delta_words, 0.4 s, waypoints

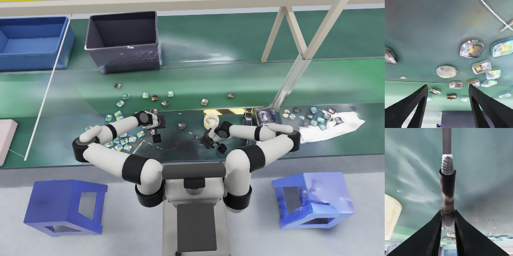R 53 1156 513, -34 91 23, -57 0 -82, 17. L -210 1105 595, -5 93 36, -99 0 -14, 57. Camera 1202, -1 89 46, 100 1 0

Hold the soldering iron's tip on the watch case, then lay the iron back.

R up 8 away 2 tipaway 1 tipleft 1 close 12 L right 1 tipaway 0 open 1
